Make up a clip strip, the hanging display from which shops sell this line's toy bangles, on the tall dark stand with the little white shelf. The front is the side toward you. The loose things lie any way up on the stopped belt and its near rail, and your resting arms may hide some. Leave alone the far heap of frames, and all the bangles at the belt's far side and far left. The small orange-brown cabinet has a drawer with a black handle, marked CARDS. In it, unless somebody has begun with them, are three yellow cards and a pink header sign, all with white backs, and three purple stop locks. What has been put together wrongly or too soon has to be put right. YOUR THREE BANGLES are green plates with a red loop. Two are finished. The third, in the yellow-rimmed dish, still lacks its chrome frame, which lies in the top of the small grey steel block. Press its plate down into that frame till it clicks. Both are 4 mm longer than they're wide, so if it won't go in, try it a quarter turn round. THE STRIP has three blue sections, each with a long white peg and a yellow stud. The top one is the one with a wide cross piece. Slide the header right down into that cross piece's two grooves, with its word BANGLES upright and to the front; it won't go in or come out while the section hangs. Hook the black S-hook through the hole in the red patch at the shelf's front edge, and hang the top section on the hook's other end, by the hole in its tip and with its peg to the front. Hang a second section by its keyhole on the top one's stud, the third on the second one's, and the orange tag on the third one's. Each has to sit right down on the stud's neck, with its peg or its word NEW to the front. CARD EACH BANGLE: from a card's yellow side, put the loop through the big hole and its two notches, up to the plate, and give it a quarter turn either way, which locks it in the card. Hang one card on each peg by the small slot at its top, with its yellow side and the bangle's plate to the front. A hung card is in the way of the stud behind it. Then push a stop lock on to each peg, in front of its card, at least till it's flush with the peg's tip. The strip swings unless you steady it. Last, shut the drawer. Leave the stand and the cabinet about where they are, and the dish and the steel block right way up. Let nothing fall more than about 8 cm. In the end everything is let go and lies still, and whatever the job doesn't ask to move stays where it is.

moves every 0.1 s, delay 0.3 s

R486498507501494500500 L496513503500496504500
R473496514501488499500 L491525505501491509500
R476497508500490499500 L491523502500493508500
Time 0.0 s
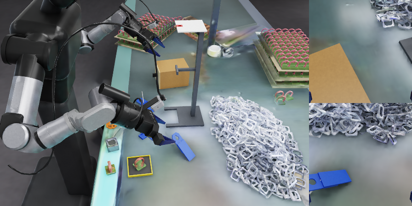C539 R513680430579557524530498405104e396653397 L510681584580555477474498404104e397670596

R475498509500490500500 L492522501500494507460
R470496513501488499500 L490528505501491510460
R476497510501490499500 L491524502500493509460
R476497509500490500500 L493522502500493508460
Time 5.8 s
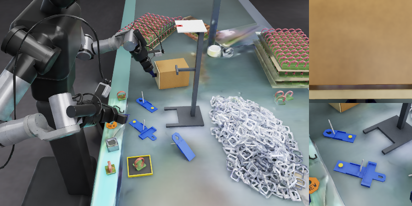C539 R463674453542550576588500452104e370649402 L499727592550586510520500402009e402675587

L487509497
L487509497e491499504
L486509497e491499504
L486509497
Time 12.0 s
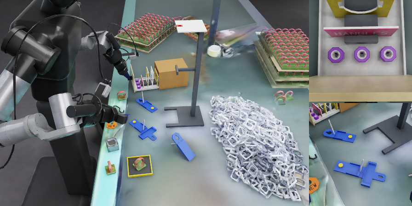C539 R463674453542550576588500452104e370649402 L463727585548587511520501402019e367668586

L502499501
L502499501
hold
hold
hold
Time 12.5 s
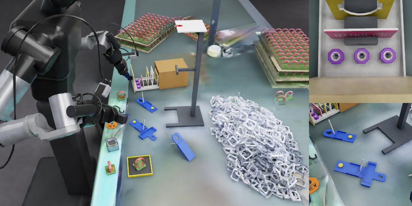C539 R463674453542550576588500452104e370649402 L463727585548587510520500402020e367668587

L493487498
L487475496
L493479485501508502500
L502488474501514504500
L506493466501517504517
L505496463501517504517
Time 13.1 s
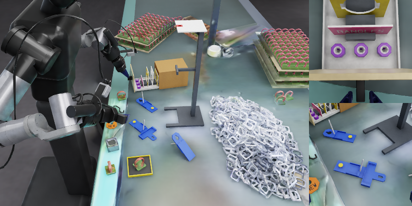C539 R463674453542550576588500452104e370649402 L460720583547588509516501401020e368668588

L502499475500511503509
L500499475500511503500
L496500469501514504500
L498500472500512503500
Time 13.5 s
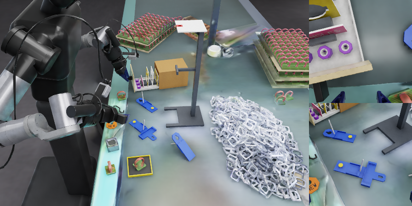C539 R463674453542550576588500452104e370649402 L462719570543590500495502400036e376670591

L495500473501512503500
L492500468501514504500e521502504
L493499473500512503500e519500506
L491500475501512503500
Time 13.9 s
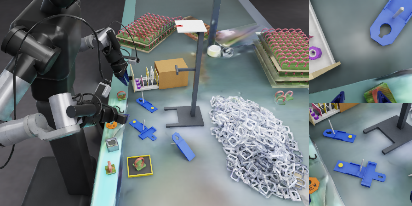C539 R463674453542550576588500452104e370649402 L460719559537593494478503403036e383672591

L486501470501514504500
L489500474500512503500
L492506475501512503500e520500502
L493512472501513504500e525500502
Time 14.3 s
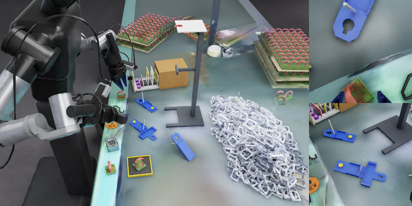C539 R463674453542550576588500452104e370649402 L456719547531594488459502409036e390672592

L495512477501512503500
L497512482501509502500
L497512484500507502500
L497510487500506502500e514498502
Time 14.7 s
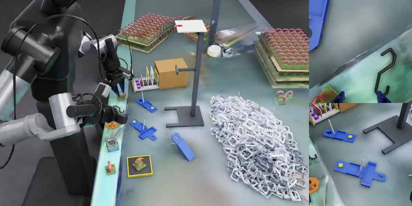C539 R463674453542550576588500452104e370649402 L454722537524596485445501417036e397673591

L498508489500505502500e515497504
L499507493501504501500
L498506494
L498504494500503501500
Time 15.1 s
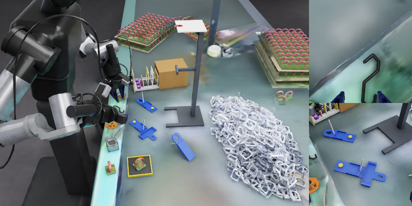C539 R463674453542550576588500452104e370649402 L453726532520596483438499422036e402673590

L499503494500503501500e512496504
L499504494500502501500e513496505
L499504496501503500500
L499504496
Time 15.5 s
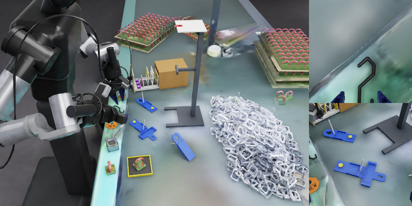C539 R463674453542550576588500452104e370649402 L453728529518597483436499424036e404673590

L500502497
L499500498e504498502
Le504498503
hold
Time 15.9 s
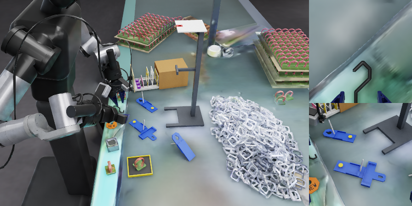C539 R463674453542550576588500452104e370649402 L453730528518597483434499425036e407672591

hold
hold
L501508498
L503515497
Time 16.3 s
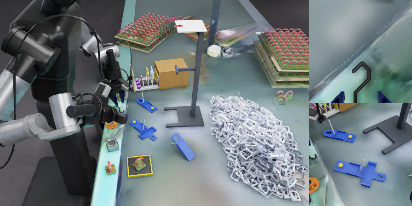C539 R463674453542550576588500452104e370649402 L453730528518597483434499425036e408672591

L502515498
L501512498
L501510497
L501507498e506498501
L501506499e507497502
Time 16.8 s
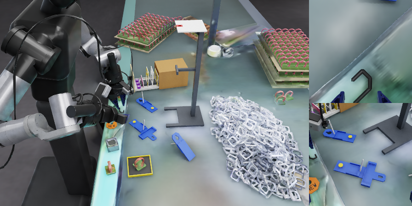C539 R463674453542550576588500452104e370649402 L454735527518597483434499425036e408672591

L502506500
L501506499
L501504499
L500503499
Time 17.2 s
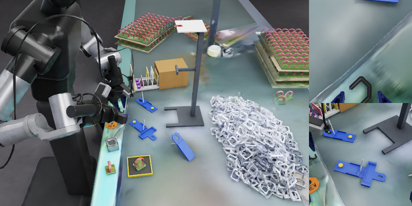C539 R463674453542550576588500452104e370649402 L454738527518597483433499425036e409672591

L500503500
L500503500
L500503500
L500502500500500501475
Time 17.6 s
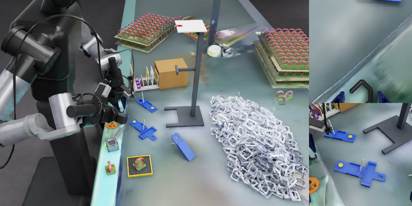C539 R463674453542550576588500452104e370649402 L454739526518597483434499425036e409672591

L499502500500500501475
L498502499500500501485
L498502500500500501488
L498502500500500501488
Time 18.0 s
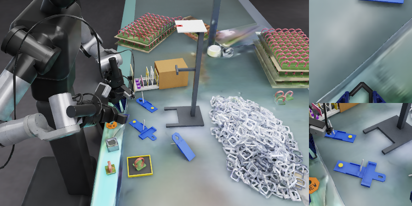C539 R463674453542550576588500452104e370649402 L455739526518597483434499425024e409672591

L498502500500500501488
L498502500
L498502500
L498502500
L498502500
L498502500
L498502500
L498502500
L497502500
L498502500
L498502500
L498502500
L498502500
L498502500
L498493500
L498483500
L501477499
L502477500
L502487500
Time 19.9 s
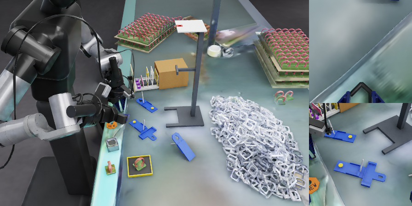C539 R463674453542550576588500452104e370649402 L454736526516597483433498425024e410672591

L502496501
hold
hold
hold
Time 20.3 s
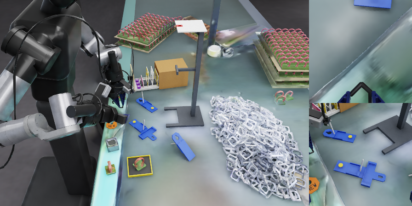C539 R463674453542550576588500452104e372649401 L454731526517597483433498425024e412671590

hold
R508484512502500502500 L507488499498494505490
R516468523504502504500 L513477497495489510490
R519461528505501503479 L521471495494487511490
R518462528505501503479 L519472497494486512490e533488498
R518462527505502504468 L520472496494486511490e535483503
R518462528505501504477 L521472499496488511490
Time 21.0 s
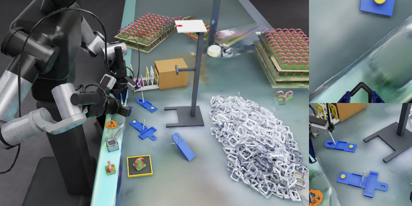C539 R468663460542547578586508449095e380647396 L458723525507598479444486418024e418670589

R518462528505501503488 L519472498495488512490
R518462527505502503500 L519472496494487511490
R518463527504502504500 L518473496494486512490e525480505
R519463527504502504500 L517472495494487512490e525477508
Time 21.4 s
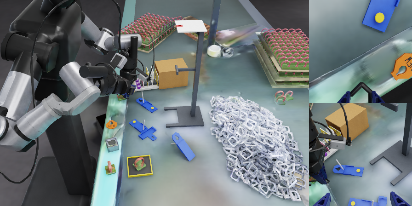C539 R476647472541543580583518447062e396640389 L464711524494595470465470411024e430665588

R519463526505502504500e543472498 L519473499496487511490
R519463526505502504500e541472502 L518473497495487512490
R520462527505502503500 L518472496494487512490e518480503
R520463526505502503500 L517472495494487512490e517477507
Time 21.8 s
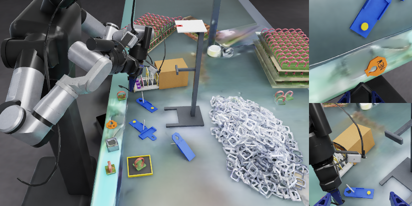C539 R484631483541540582579528446062e414628386 L471700523484590460490458410024e439658588

R520463526505503504500 L518473498495487512490
R520462526504503504500 L517473497494487513490
R511477515 L518472497494487513490
R503494504 L517472495494487512490e512479505
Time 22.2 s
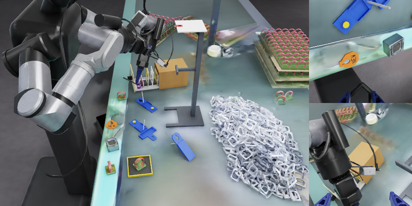C539 R492616495542536583575538446062e428617389 L478688521477582448515451414024e445651588

R501502500 L517472495494487512490e511477508
L517475499496487512490
L517474497495487513490
L518472496494487512490
